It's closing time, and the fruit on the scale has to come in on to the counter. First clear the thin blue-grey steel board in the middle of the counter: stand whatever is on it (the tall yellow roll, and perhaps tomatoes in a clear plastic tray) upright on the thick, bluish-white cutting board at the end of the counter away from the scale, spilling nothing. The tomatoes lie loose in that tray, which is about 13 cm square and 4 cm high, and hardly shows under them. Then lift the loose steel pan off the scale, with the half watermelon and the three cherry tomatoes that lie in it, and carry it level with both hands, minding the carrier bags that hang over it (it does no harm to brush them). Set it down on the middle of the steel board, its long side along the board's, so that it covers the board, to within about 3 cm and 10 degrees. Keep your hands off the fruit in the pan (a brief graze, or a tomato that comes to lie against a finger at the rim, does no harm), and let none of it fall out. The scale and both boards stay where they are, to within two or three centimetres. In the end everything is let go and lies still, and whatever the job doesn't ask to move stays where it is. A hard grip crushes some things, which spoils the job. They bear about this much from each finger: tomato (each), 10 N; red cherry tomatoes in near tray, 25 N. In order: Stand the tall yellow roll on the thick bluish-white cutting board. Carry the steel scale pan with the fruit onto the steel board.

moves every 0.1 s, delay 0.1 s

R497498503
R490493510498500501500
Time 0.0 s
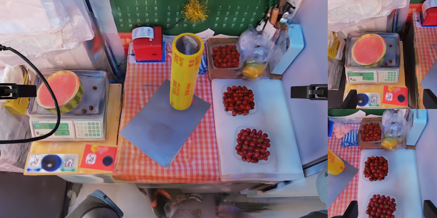C565 R592636322498587549600502501088 L410635322500587549600500500087

R478486522495499501500
R465481533491499502500
R451479543489498502500
R440480550487499502500
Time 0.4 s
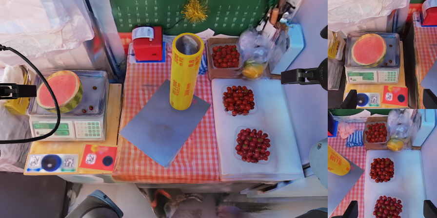C565 R583631330496591542600503502088 L410635322500587549600500500087

R430484555486499501500
R421490557485499501500
R415497556485499500500
R411506552485499499500
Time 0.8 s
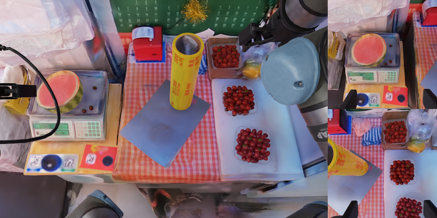C565 R558626349494596526600505502088 L410635322500587549600500500087

R411513546486500498500
R415520538487500498500
R423522530488500497500
R435523522490500497500
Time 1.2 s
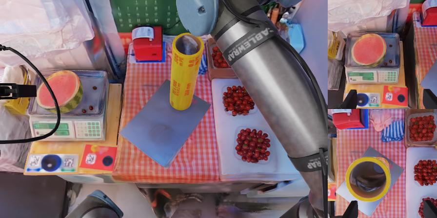C565 R527630365496600509600503502088 L410635322500587549600500500087

R450520515493500497500
R469514508496500499500
R486507503
R496501500
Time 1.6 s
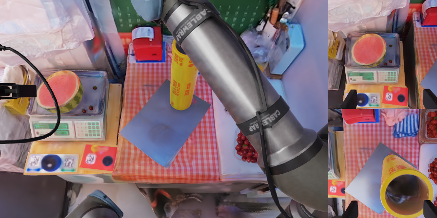C565 R511637370499600501600501501088 L410635322500587549600500500087

hold
hold
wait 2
R497506499500500499460
R496512498500501499460
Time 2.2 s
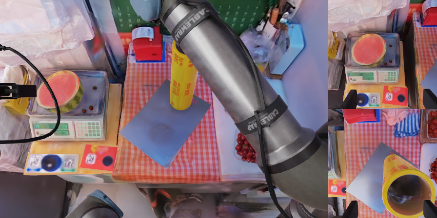C565 R511637370499600500600501502087 L410635322500587549600500500087

R496517497500501499460
R497515497500500500475
R497514496500500500491
R498510498
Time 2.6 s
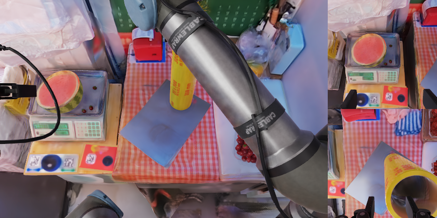C565 R509642369500600500600500501045 L410635322500587549600500500087

R499510498500500500485
R500512500500500500486
R500516499500500500487
R500516500
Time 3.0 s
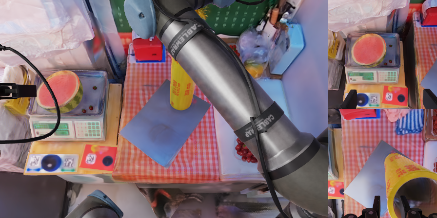C565 R509647369500600500600500501030 L410635322500587549600500500087

R500515500
R500516500
R501512500
R501509499
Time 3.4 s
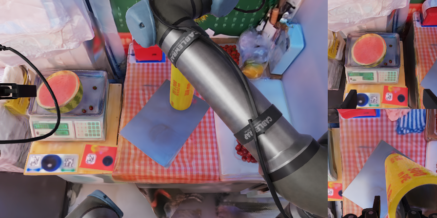C565 R509653369500600500600500501030 L410635322500587549600500500087

R501503500500500500470
R500501500500500500470
R500499500500500501472
R500501500500500500488
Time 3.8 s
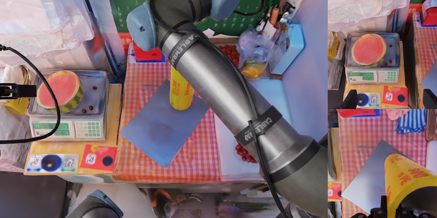C565 R509654369500600500600500501011 L410635322500587549600500500087

R500501500500500500491
R501501500500500500491
R501501500500500500491
hold
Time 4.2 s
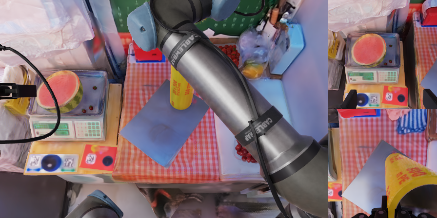C565 R509654369500600500600500501010 L410635322500587549600500500087

hold
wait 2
R501493500
R501486500
R500471500
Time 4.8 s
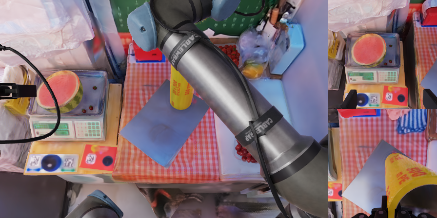C565 R509653369500600500600500501010 L410635322500587549600500500087

R500463501
R500456501
R500456501
R501463500
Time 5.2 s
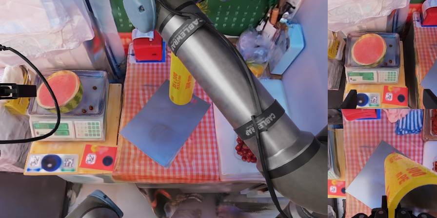C565 R509640369500600500600500501010 L410635322500587549600500500087

R500469500
R501484500
R500492501
hold
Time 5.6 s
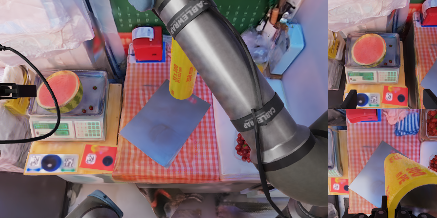C565 R509631369500600500600500501010 L410635322500587549600500500087

hold
hold
R513498502
R546495504
R592491502
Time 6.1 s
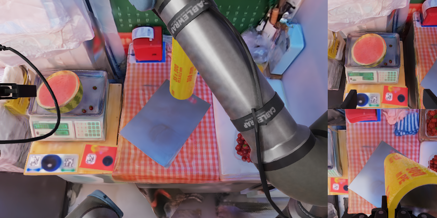C565 R511631369500600500600500501010 L410635322500587549600500500087

R633488493
R656488478
R605492481
R603494469
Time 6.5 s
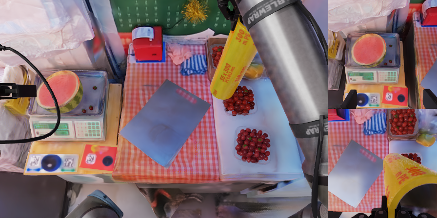C565 R556627366500600500600500501010 L410635322500587549600500500087

R603497457
R593498459
R574499458501499500488
R559502461501499500491
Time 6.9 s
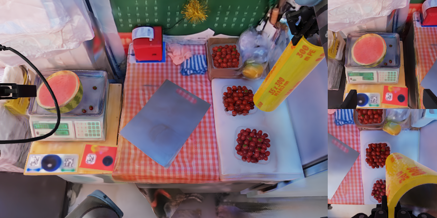C565 R588627353500600500600500501010 L410635322500587549600500500087

R560503458500500501490
R527500480500500500489
R507499495500500500490
R500499499500500500491
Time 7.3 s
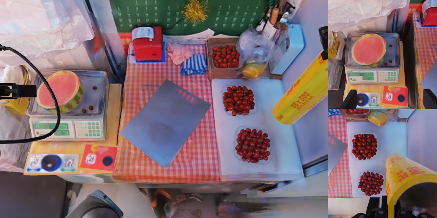C565 R604627342499600500600501501010 L410635322500587549600500500087

R500499500500500500491
hold
hold
R500506500
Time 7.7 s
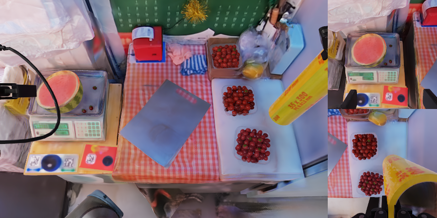C565 R604627342499600500600501501010 L410635322500587549600500500087

R500512500
R500517500
R500516499
R500516499
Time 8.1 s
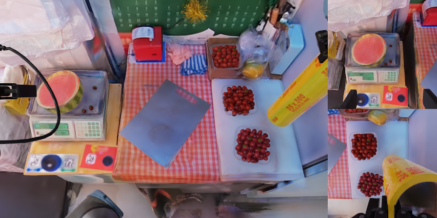C565 R604631342499600500600501501010 L410635322500587549600500500087

R500516499
R500516500
R500511500
R500511500
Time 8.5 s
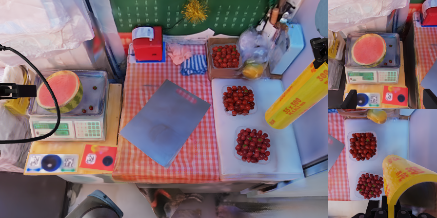C565 R604637342499600500600501501010 L410635322500587549600500500087

R500512500
R500516499
R500516500
R500516500
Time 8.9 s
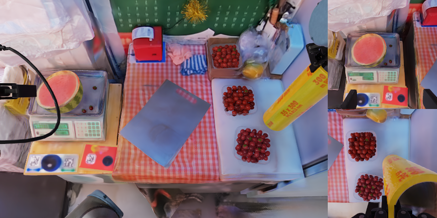C565 R604642342499600500600501501010 L410635322500587549600500500087

R500517500
R500516499
R500511499
R500506500
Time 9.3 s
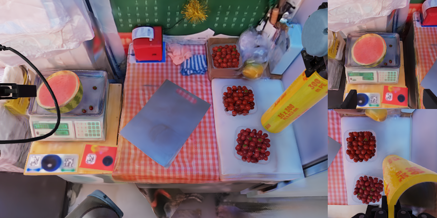C565 R604647342499600500600501501010 L410635322500587549600500500087

R501507499
R501508499
R501509498
R500500500500500500491
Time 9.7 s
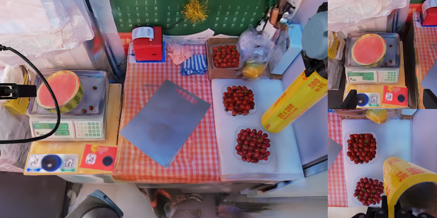C565 R604647343499600502600501501010 L410635322500587549600500500087

hold
R499495500
R499491500
R499491500
R500497500
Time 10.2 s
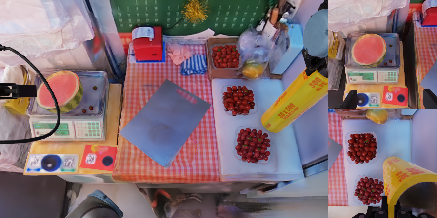C565 R604645343499600502600501501010 L410635322500587549600500500087

hold
hold
hold
R500500501500500500516
R500500501500500500516
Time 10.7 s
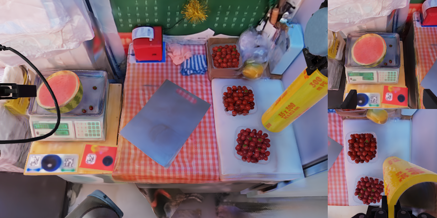C565 R604645342499600502600501501010 L410635322500587549600500500087

R500498500500500500516
R500497500500500500506
R500491500
R500486500
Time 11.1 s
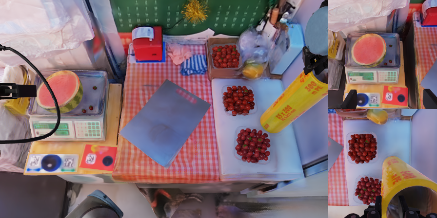C565 R604644343499600502600501501026 L410635322500587549600500500087

R500474500
R500465499
R500462500
R500466499
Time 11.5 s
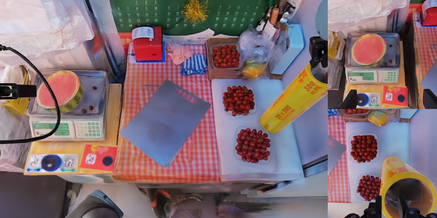C565 R604634343499600502600501501026 L410635322500587549600500500087

R500481500
R500492500
hold
hold
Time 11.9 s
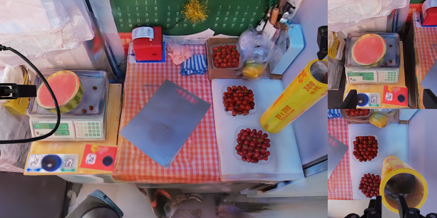C565 R604628343499600502600501501026 L410635322500587549600500500087

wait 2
R498502503
R492507514501500500500
R482514530502500500500
R470522547504500500500
R457530559505501500500
R445538569506501500500
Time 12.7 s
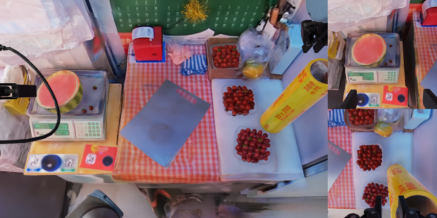C565 R597633354499600505600501501026 L410635322500587549600500500087

R431546574506501501500
R418553576507500502500
R404561574508501503500
R394566568509501503500
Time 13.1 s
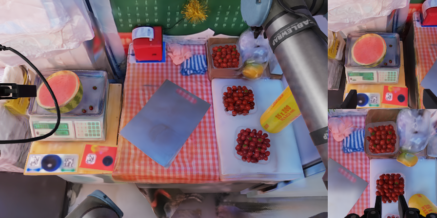C565 R571650381497599514600503501026 L410635322500587549600500500087

R383572560508501504500
R375576548508500506500
R418551527505500504500
R416552518505501505500
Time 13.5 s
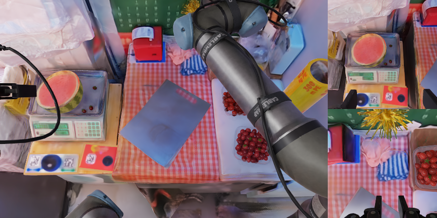C565 R530675401492597524600508500026 L410635322500587549600500500087

R405558512505501506500
R414552509504500505500
R417552501503500505500
R412556494504500506500
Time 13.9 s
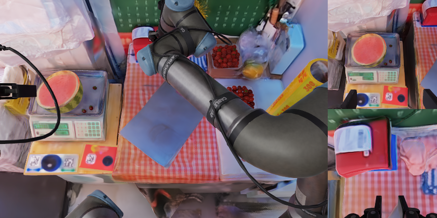C565 R501693405486595529599514500026 L410635322500587549600500500087

R380576484505500510500
R392573474504500509500
R405567469502500509500
R418559466502500508500
